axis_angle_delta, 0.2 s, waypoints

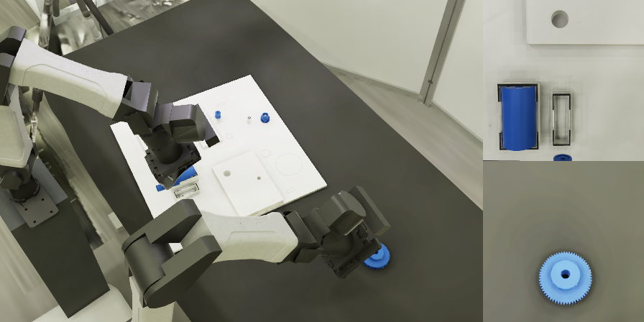R 423 -330 62, 70 -14 -70, -21 -98 -1, 50. L 238 27 77, 26 -8 -96, -22 -97 2, 12. Camera -62 -598 1098, 37 45 -81, 78 -63 0

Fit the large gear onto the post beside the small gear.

right position: -0.2 -0.4 -0.1; rotation: -0.59 -0.58 0.56 0.9; gripper: 5.0
left position: -0.4 0.3 -1.0; rotation: 0.60 0.75 0.28 1.8; gripper: 0.0
